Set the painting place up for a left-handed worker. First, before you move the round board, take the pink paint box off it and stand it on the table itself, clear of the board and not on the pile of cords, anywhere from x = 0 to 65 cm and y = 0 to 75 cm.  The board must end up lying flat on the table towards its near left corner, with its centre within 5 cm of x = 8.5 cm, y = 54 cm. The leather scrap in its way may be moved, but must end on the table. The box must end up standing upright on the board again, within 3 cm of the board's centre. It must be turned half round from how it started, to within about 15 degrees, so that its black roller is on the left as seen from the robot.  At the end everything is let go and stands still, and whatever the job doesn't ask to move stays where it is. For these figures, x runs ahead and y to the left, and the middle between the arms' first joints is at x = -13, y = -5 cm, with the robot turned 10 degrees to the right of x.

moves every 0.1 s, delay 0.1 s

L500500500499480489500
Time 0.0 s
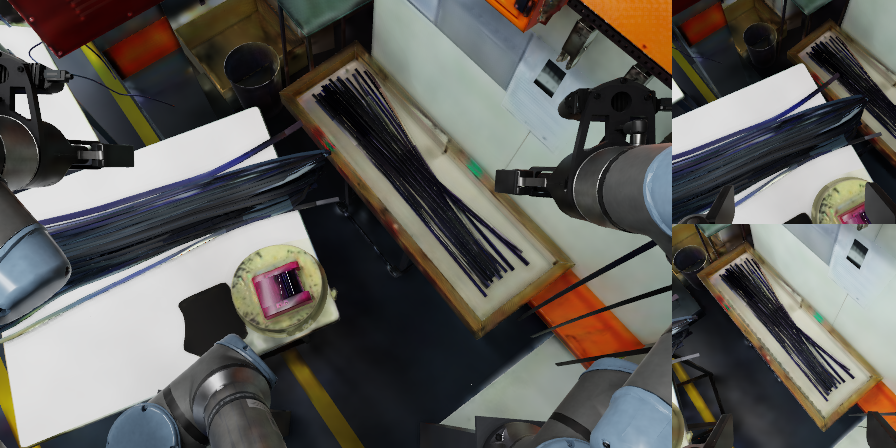C568 R563643319501588547600501495088 L414641332503588548600499494087

L500500500498460478500
L500500500498441468500
L500500500497428461500
L500500500497422457500
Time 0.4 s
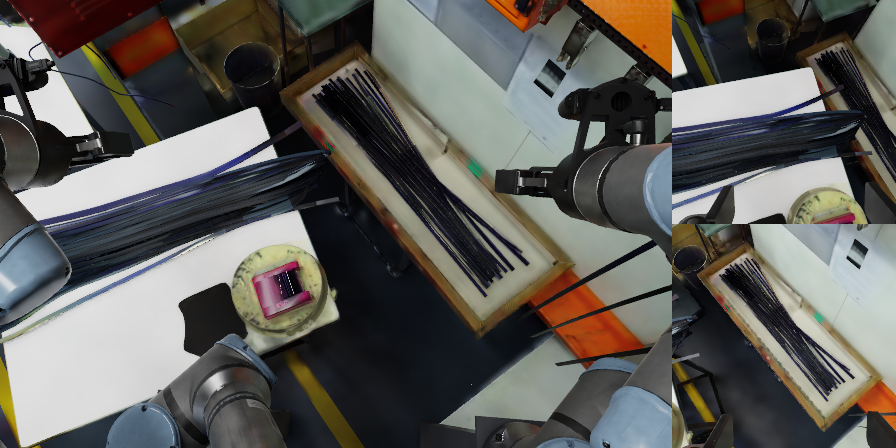C568 R563643319501588547600501495088 L414641331503588548597485521087

L500500500497419455500
L500500500497416454500
L500500501497414453500
L500500500497411451500
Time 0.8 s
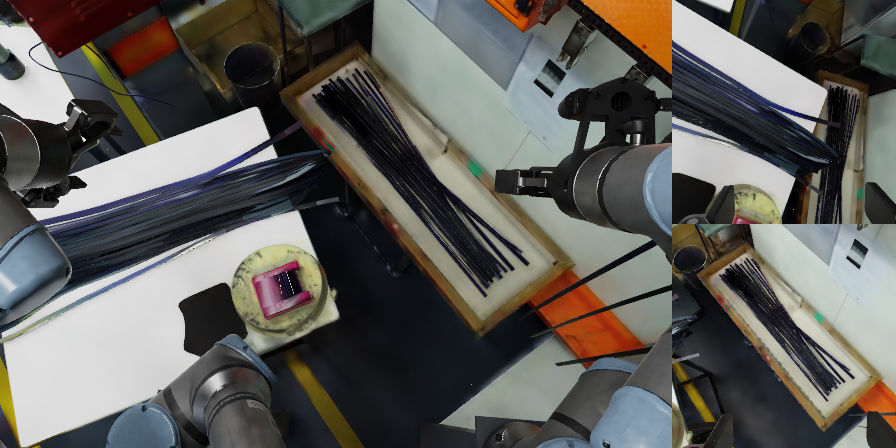C568 R563643319501588547600501495088 L415641331503588548557459571087

L500500500497409450500
L500500500497427460500
L500500501498445470500
L500500501499463479500
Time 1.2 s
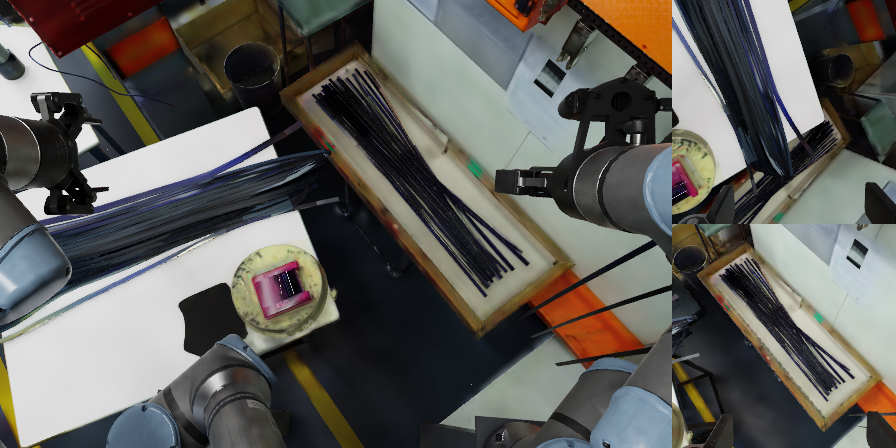C568 R563643319501588547600501495088 L415641331503588548490452587087

L500500501499479488500
L500499501500490494500
L499500500500495497500
hold
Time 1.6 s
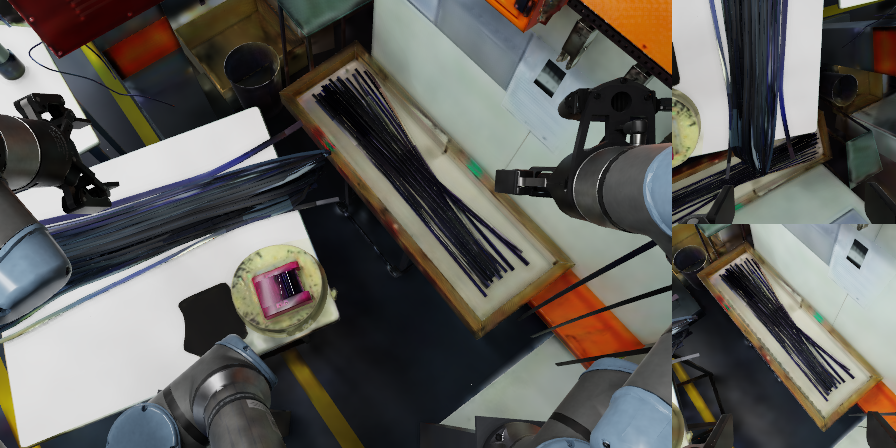C568 R563643319501588547600501495088 L415641332504588548464456582087

L501504502
L506516507497500498500
L515535515494501496500
L528558524490502494500
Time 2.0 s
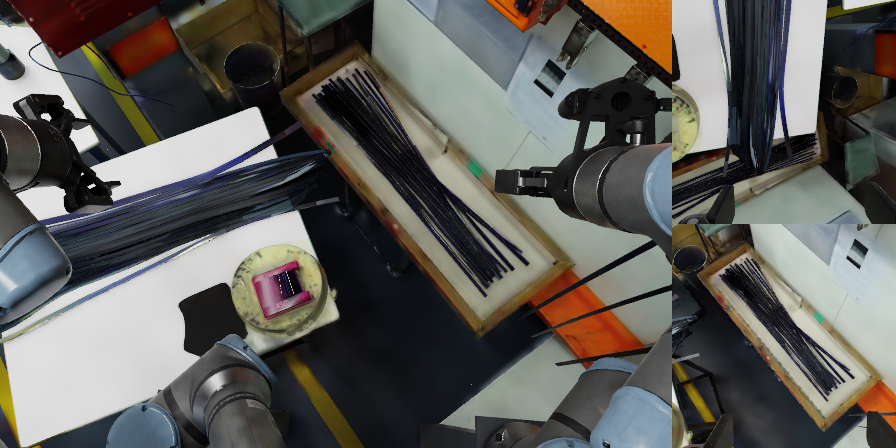C568 R563643319501588547600501495088 L415643332504588547461458582087

L545583529486502493500
L564606530482503492500
L555589522486502495500
L570603515483502496500
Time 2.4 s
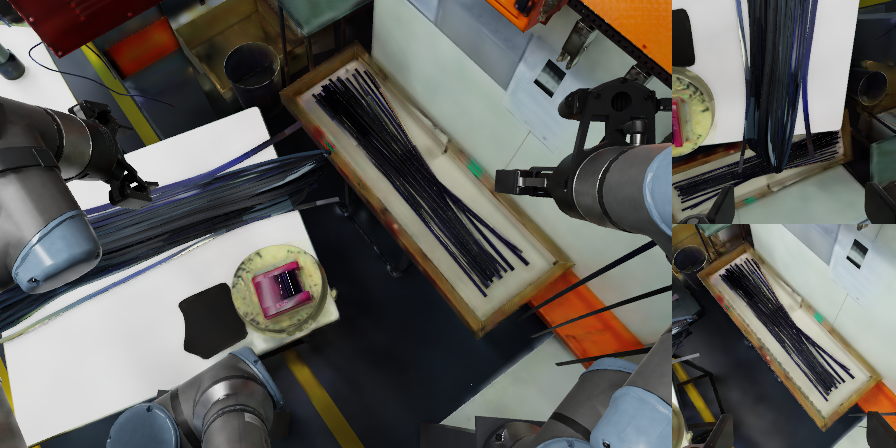C568 R563643319501588547600501495088 L424660339510592538459469586087

L584616503482502498500
L570594498485502499500
L583608485484502501500
L562580484488502501500
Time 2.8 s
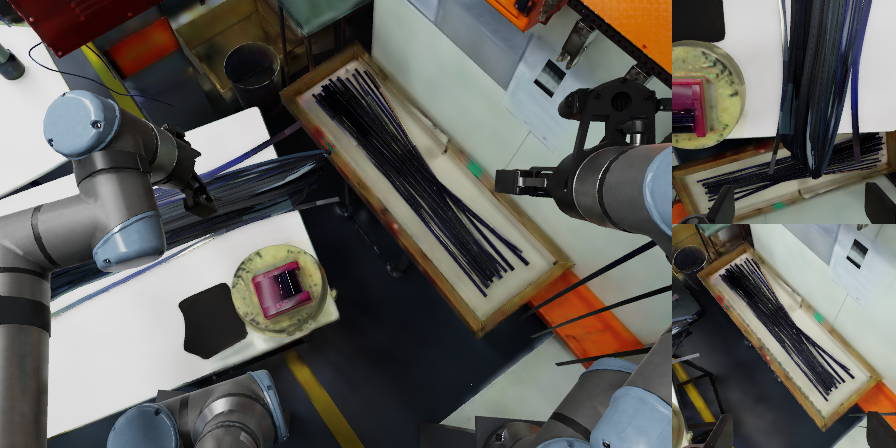C568 R563643319501588547600501495088 L441685341513596525459482590087

L573594470486502503500
L580604453485503506500
L565585458488503505500
L567590444488503507500
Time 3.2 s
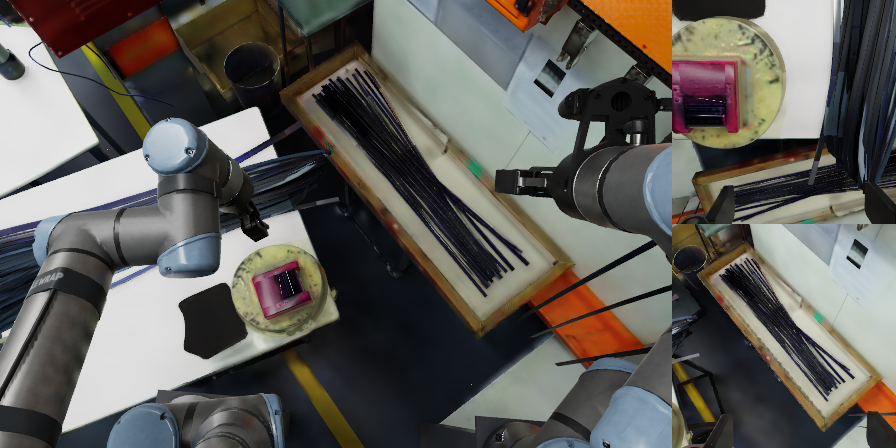C568 R563643319501588547600501495088 L458707335512598513460492591087

L561588435490503509500
L556585429491503510500
L546576431492502509500
L533558444494502508500
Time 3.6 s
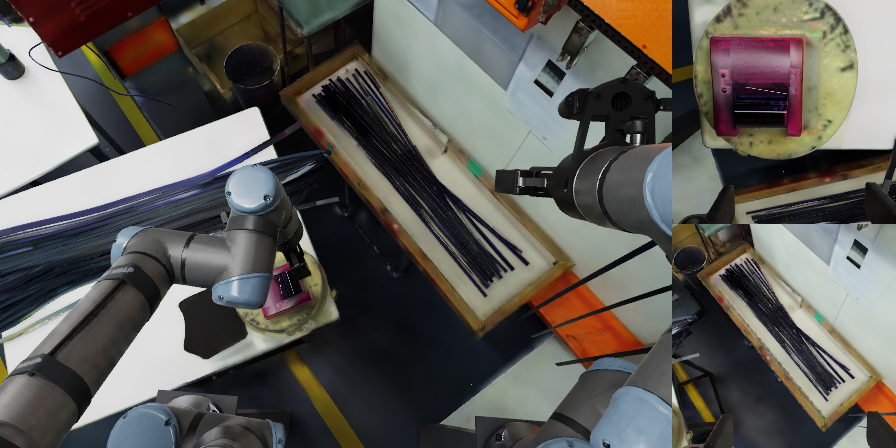C568 R563643319501588547600501495088 L475731319505600503462499592087

L520538461497502505500
L511522476498502503500
L506511487
L503505494
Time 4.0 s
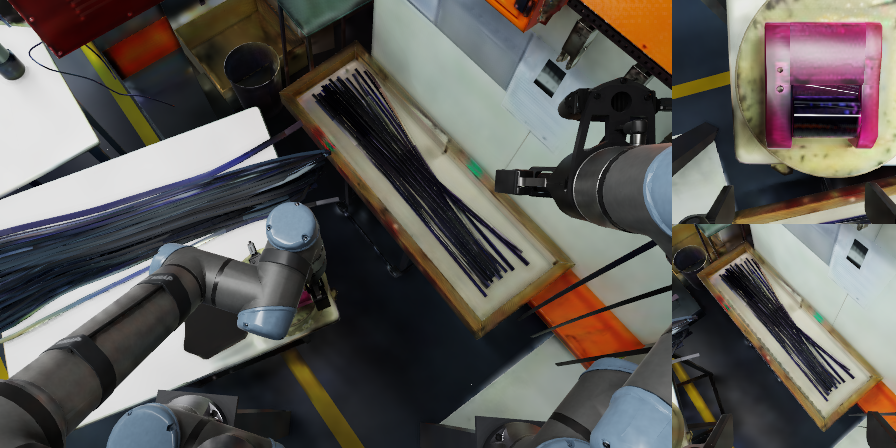C568 R563643319501588547600501495088 L480739310501600500462500592087

L501502497
L501501499
hold
hold
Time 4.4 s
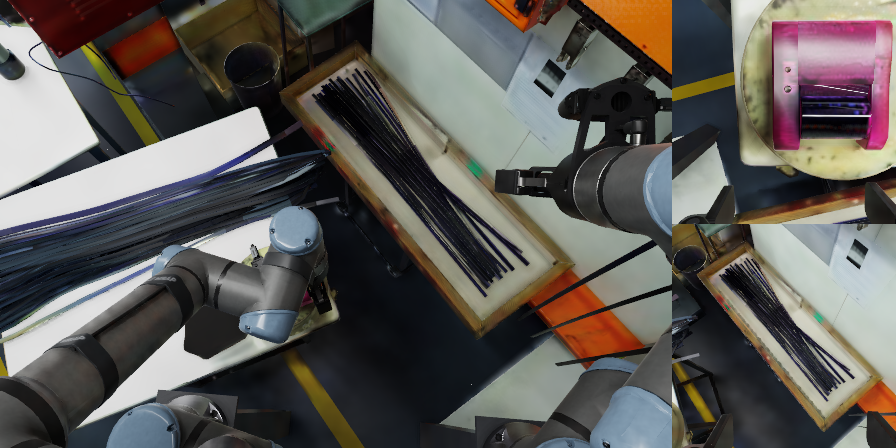C568 R563643319501588547600501495088 L480740309500600500462500593087

hold
hold
hold
hold
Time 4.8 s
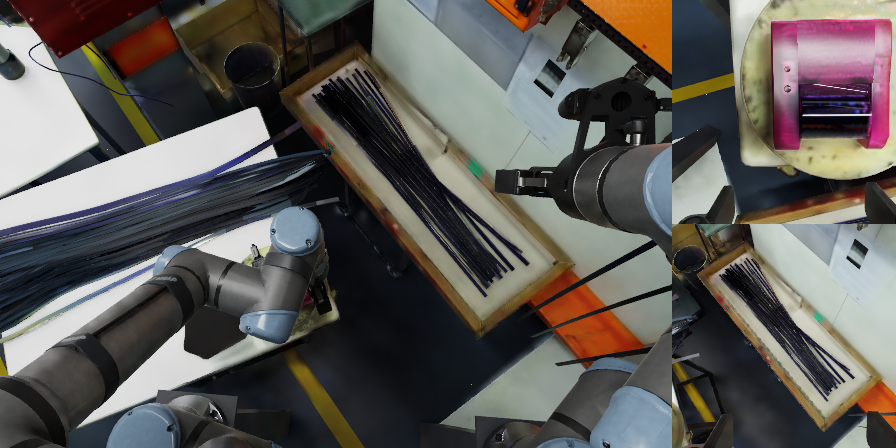C568 R563643319501588547600501495088 L480740309500600500463500593087

L499505497500499500463
L498510495500499500463
L497516492500499500463
L497516492
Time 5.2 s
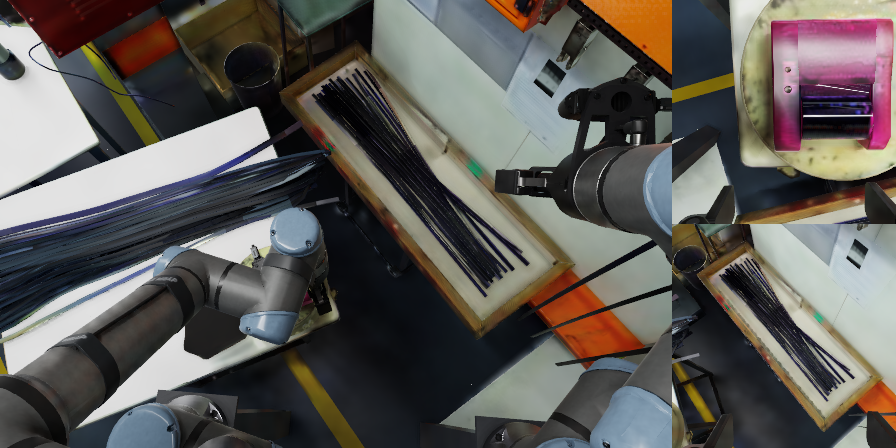C568 R563643319501588547600501495088 L480741309500600500463500593082

L497518493500500500474
L497520495500500500488
L497521496
L498519498
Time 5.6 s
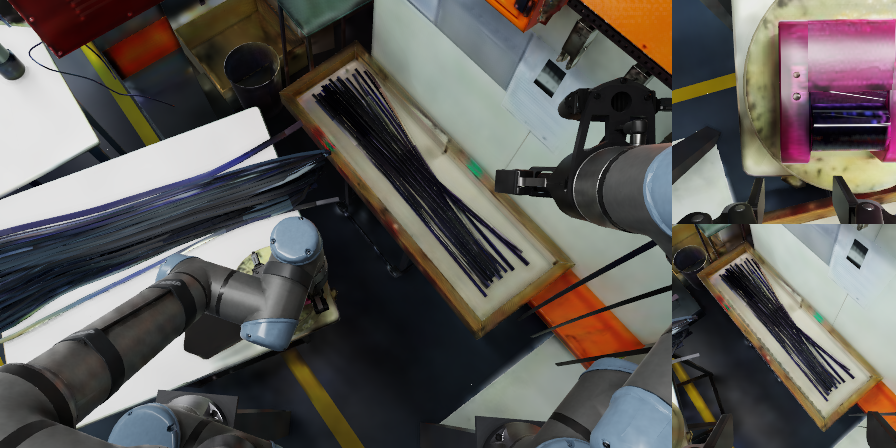C568 R563643319501588547600501495088 L480746307500600500463500593050

L496518498
L495517498
L494516497
L494515497
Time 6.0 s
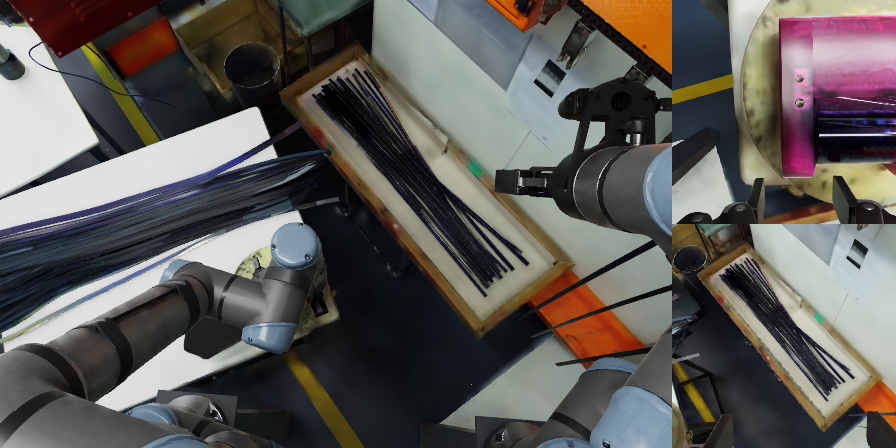C568 R563643319501588547600501495088 L479750307500600500463500593050

L494514497
L495511498
L496508498
L497505499
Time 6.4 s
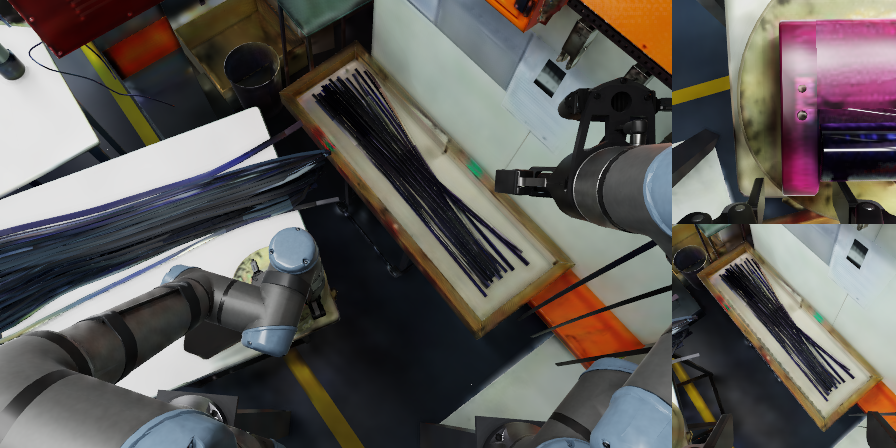C568 R563643319501588547600501495088 L478753306500600500463500593050

L498503499500499500460
L499502500500499500460
L499501500500499500460
hold
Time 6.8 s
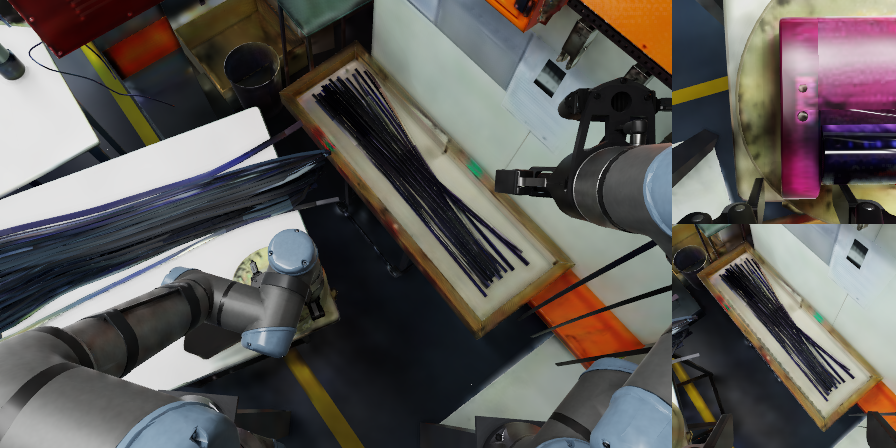C568 R563643319501588547600501495088 L477754306500600500463500593045

L499500500500500500460
L500500500500500500475
L500500500500500500476
L500500500500500500476
